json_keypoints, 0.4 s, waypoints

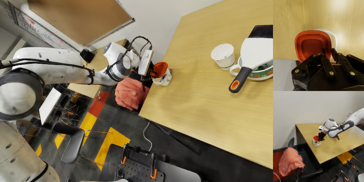R 648 -18 117, 16 -4 -99, -95 28 -16, 24. Camera 214 -519 636, 38 71 -59, 25 -69 -67
{"arm": {"points": [628.7, -13.9, 235.8, 668.9, -24.3, 121.1, 626.9, -11.8, 113.8]}}

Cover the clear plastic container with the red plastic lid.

{"arm": {"points": [609.8, -2.5, 242.4, 638.8, -11.8, 125.9, 619.9, -6.2, 122.5]}}
